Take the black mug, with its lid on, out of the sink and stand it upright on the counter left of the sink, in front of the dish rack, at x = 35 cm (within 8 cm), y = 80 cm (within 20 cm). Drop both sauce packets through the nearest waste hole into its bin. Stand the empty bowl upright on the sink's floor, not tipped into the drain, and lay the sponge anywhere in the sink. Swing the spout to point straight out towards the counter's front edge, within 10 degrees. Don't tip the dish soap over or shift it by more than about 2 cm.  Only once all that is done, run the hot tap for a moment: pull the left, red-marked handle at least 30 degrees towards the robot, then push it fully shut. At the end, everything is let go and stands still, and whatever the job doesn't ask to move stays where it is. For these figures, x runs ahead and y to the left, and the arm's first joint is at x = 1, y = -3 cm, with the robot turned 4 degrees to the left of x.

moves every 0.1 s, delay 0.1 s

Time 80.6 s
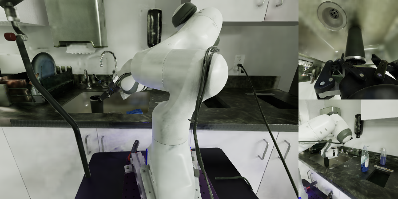C521 R422592479432572517474499403087e545490421

R486514508
R487510508
R487508507
R487505506
R487504506
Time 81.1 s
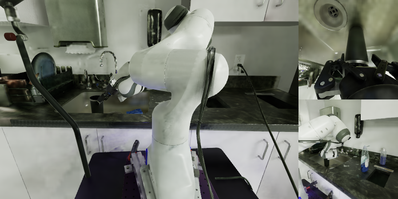C521 R418596481433572518474499404087e539491423

R487503505
R487503505
R487503505
R487503505
R487503505
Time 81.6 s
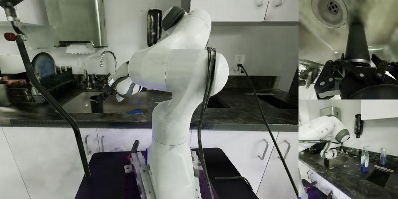C521 R415596482433572518474500403087e536492425

R487503505
R487504505
R487504505
R490504504
R492504504
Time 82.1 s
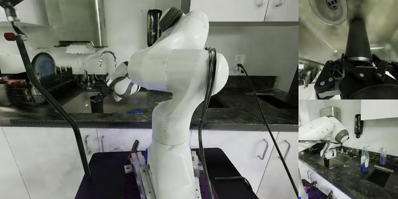C521 R412595483432571518474500403087e534493425

R494504503
R496504503
R496504502
R496504502
R496503502
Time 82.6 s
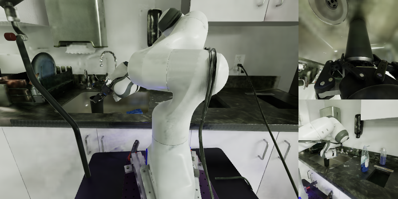C521 R411596483433571518473499404087e533493426

R496502501
R498501501
hold
hold
hold
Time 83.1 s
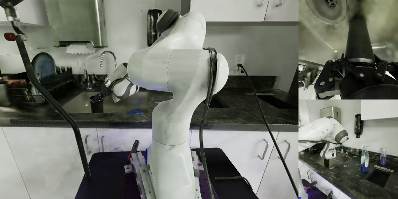C521 R410597484432571519472499404087e532494426

hold
hold
hold
hold
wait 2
R501499499500500500460
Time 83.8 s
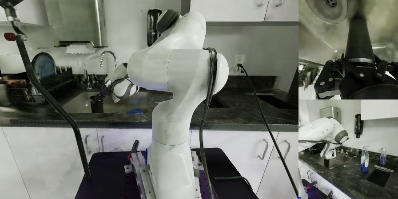C521 R410597484432571519473499404087e532494426

R501499499500500500460
R501499499500500500460
R501499499500499500460
R501499499500499500460
hold
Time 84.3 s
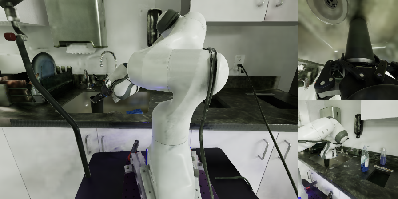C521 R411597484432571519472499404086e532494426

R499499498
R498499497
R498499497
R498499497
R499499498
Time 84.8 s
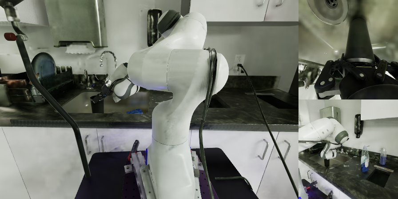C521 R411597484432571519473499404086e533495426

hold
hold
hold
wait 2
R499487500
R499475500
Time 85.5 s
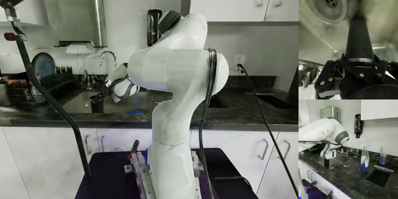C521 R410596483432571518474499404086e534494426

R492461496
R487452492
R477449483501501498490
R468448477501502496490e466441481
R462448472500503495490
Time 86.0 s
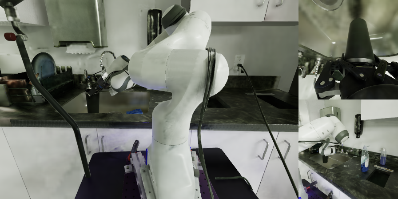C521 R403581480429568517475499403086e533488423

R456445472501503494490
R455444474501504494490
R455445475502504495490
R460454478502505496490
R465463481502505496490
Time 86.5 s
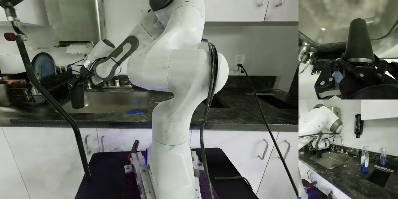C521 R384562467431570517476500403086e522474418

R468469483501505497490
R477476492501505498490
R475479491501505499490e469476478
R471480490501505499490e464477477
R465480486502506499490
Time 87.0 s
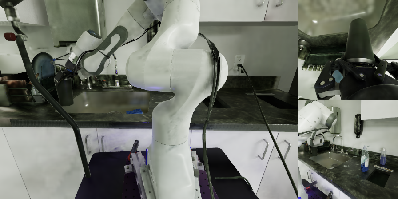C521 R374557457433572516476500403086e512466413

R470479492503506500490
R466477493504506501490e464482476
R464475494504506502490e464485478
R459477492504505502490
R466479497504504502490
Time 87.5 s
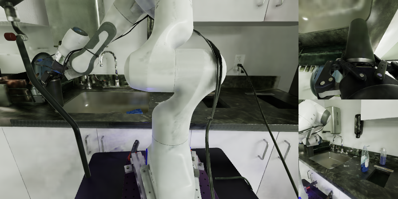C521 R364556447435574517475500403086e501463408

R462481498505504502490
R459482499505505501490
R454483498505505501490
R461481501505504501490
R457482501504504502490
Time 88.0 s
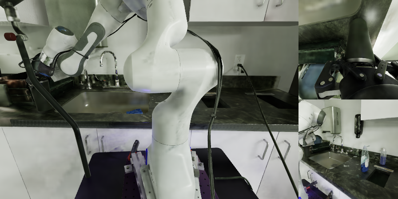C521 R351556440436575518475501403086e491464405

R455484502504504502490
R453488503503504503490
R457489504503503503490
R460493505502503504490
R465496507502503504490
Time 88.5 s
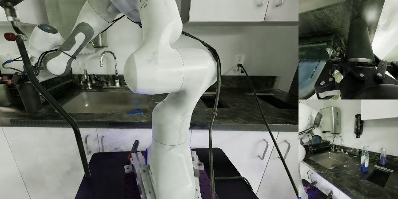C521 R341556436437575519474503403086e483467404

R469497508502504503490
R475494510503504503490e480508494
R480493510503503503490
R483492511503503504490
R486494510503503504490
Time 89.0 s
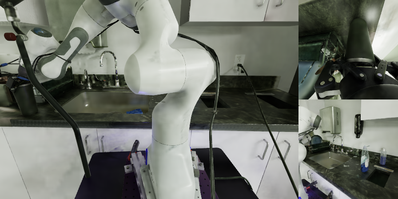C521 R336559436437575519474503404086e478470404

R487497509502503504490
R488500508502502503490
R488502508502502503490
R489503507502502503490
R489503507501502502490
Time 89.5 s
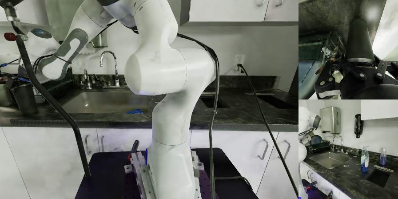C521 R335559436436574521473504404086e477470403

R490503507501502502490
R490503506
R490503506
R490503506
R491503505
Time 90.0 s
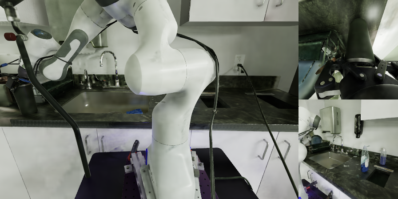C521 R334559437436574522472504404086e476471403

R493503504
R497503502
R500503501
R502503500
R502503499
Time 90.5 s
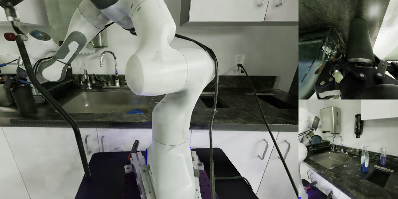C521 R332559438435573522471504404086e474472403

R502503499
R502503499
R502503499
R502503499
R502503499
R502503499
R502503499
R502503499500500499514
R502503499
R502503499
R502502499
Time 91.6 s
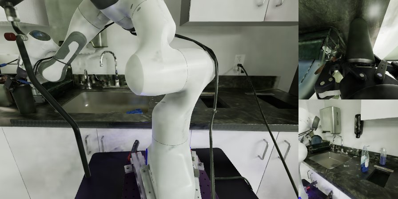C521 R333561438436573522472504404088e474472403

R501495500
R500490501
R500488501
R500489501
R500489500
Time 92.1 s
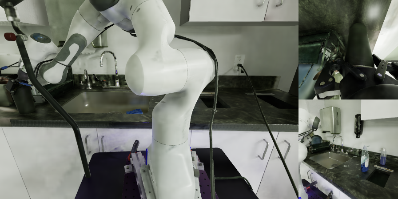C521 R333562438436573522472504404088e474473403

R505492498
R510495497
R515498495
R519501493
R524502492
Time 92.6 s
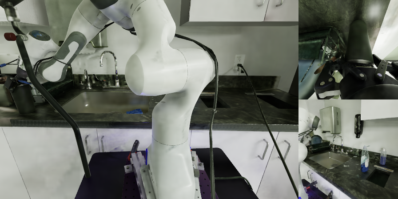C521 R333560438435573523472505404088e475471402

R527502492
R534501493
R539499494
R546495499
R548493503
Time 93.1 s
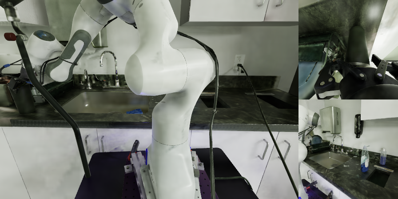C521 R341560436435573522472505404088e479466401

R547492506
R540493504
R534494500
R527495497
R523496496
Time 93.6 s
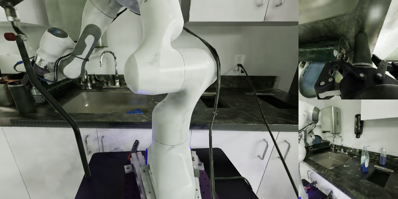C521 R353557440436573524470505405088e486460399

R519497497
R517497497
R516497498
R516497498
R516497498
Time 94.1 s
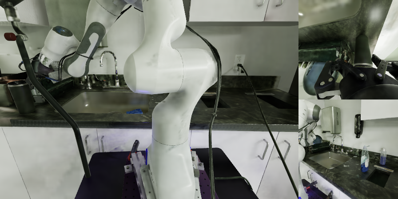C521 R357556441436573524471505405088e489458398

R513497497
R510497496
R508498495
R507498495
R506498495
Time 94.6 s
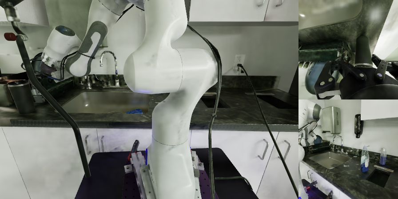C521 R359556441436573524471505405088e491458398

R506498496
R506498497
R505499498
R503499499
hold
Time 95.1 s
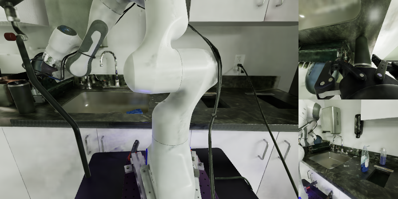C521 R361555440436573523471504404088e492457398

hold
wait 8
R500502506502500499500e498502501
R504506519506500495500e498503503
R511512541512501489500e497505505
R521517567519502482500e495508508
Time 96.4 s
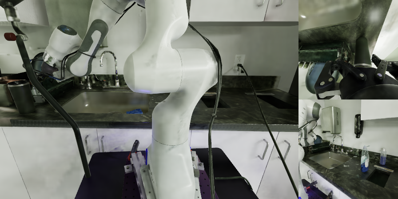C521 R362556443439575525472509405088e492457397

R530517590525502477500e494511511
R537514607529503472500e491514513
R544508617531504469500e489518516
R549500621532505467500e487520517
R552491619531507467500e486521518
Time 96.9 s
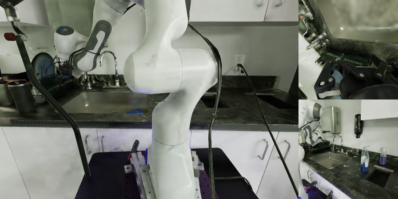C521 R382560480470578555478551417088e492458399

R553482611529508469500e486521517
R549477597526508472500e486520515
R539476578521507478500e487518513
R524482555515505484500e488515510
R509489534510503491500e490512508
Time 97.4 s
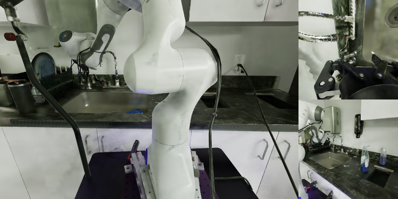C521 R403552513502564577493577436088e490462403

R499495520507501495500
R495498513506500497500
R495499511505500498500
R495500511505500498500
R496500511505500498500
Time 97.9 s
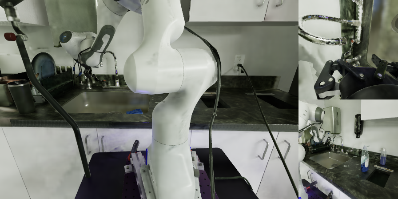C521 R404550516504562579496579438088e489463404

R496501509504501499500
R496501507
R497500504
R499499502
hold
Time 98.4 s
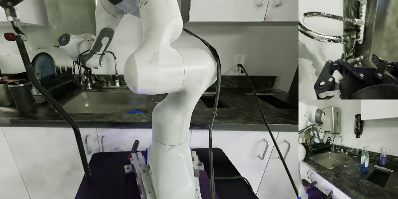C521 R402551518505559581496581441088e487465405

R502499499
R502499498
R502499498
R502499498
R502499498
R502499498
R502499498
R502499498
R510499507
R518499515
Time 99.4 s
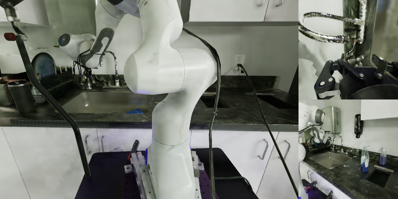C521 R402551519505559581496581441088e488465405

R523499516
R524499514
R521499502
R519499491499497500500
R519499482499497500500
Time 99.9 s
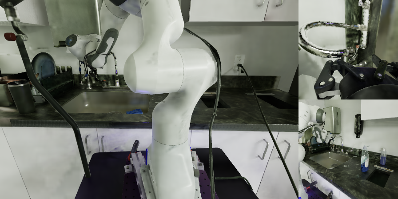C521 R411551524507558581495581442088e490464405

R520498478
R525498478
R528499479
R529500480
R529500480
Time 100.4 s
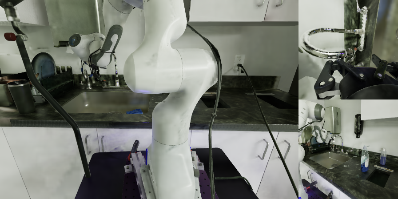C521 R417550518506558581496581442088e494459401

R523500484
R522501486
R519501487
R518501488
R514501489
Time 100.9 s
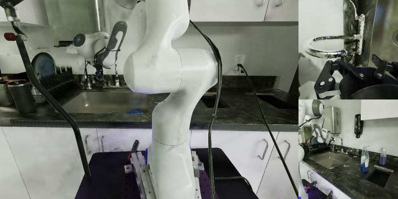C521 R423550515506558581497582442088e496455398

R513502490
R513502490
R513502490
R514502490
R514502490
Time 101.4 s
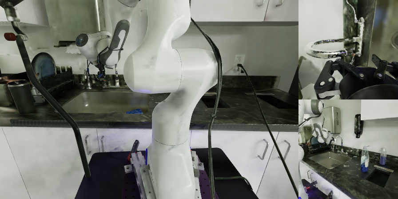C521 R427550514506558581497582442088e498454396

R511502490
R508503491
R505503491
R504503492
R504503492
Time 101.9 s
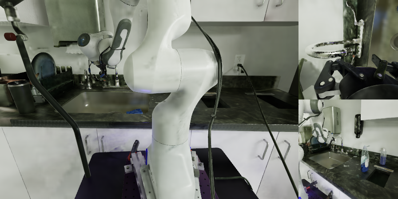C521 R429550514506558582497582442088e499453395

R504503492
R503503492
R502503492
R500504493
R499504495
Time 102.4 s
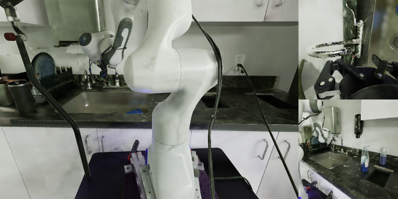C521 R430549513505558581496581442088e499452394

R498504497
R498500502
R498495505
R497494506
R497494506
R497494506
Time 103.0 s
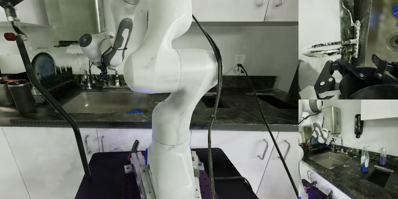C521 R430551511505559580496581441088e499451394

R498496505
R499499503
R499501502
R499502501
R499502501
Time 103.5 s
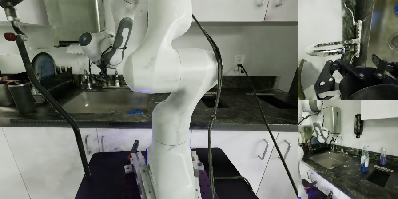C521 R430550512505558581496581442088e499452394

R499502501
R499503500
R498503500
R488505503499500500494
R478507506499501501494
R467511513499501502484
R460515519499501502489
R462517521499501502490
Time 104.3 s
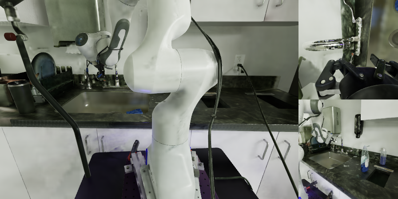C521 R423551513505559581494581441071e497455397

R465521528499501502488
R467523533499501502488
R470522535499501502489
R472523538500501503489
R474523541500501503489
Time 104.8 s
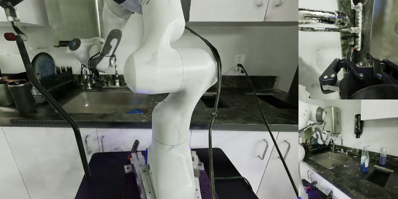C521 R411558522505560580491580440059e490467407

R477522540500501503489
R478521540500501502483
R480519538501501502483
R482517534501501501484
R485514530
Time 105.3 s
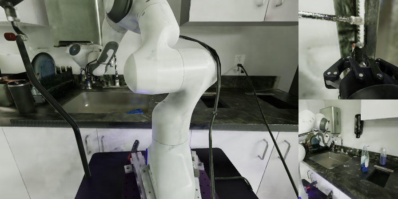C521 R404566534505561579488579440032e485480415

R488510523501501501500
R490506520
R492504517
R493503516
R494503514
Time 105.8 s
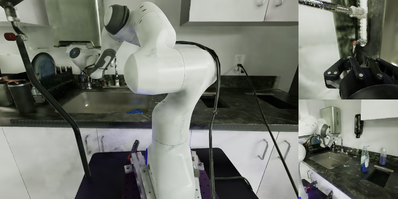C521 R401570540505561579486579440032e482490419

R494503513
R495504513
R495503513501500501500
R496502510
R497501508
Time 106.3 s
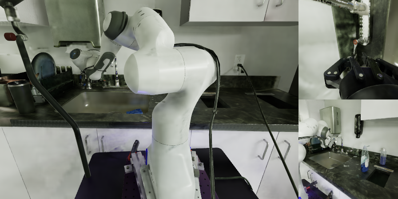C521 R400572543505561579485578440032e481494419

R497499505
R497498504
R497498504
R498498504
R498499503
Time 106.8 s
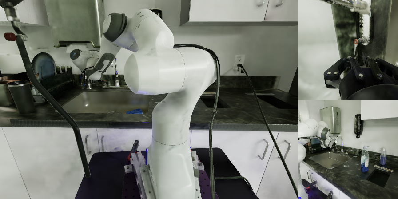C521 R399571544505561579485579440032e480496420

R499500502
hold
hold
hold
hold
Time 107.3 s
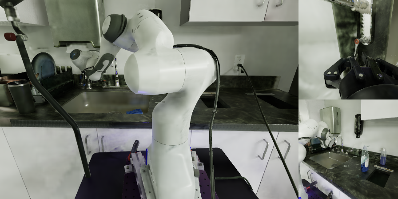C521 R399571545505561579485579441032e480496420

hold
hold
hold
R500503505
R500506509
R500509514
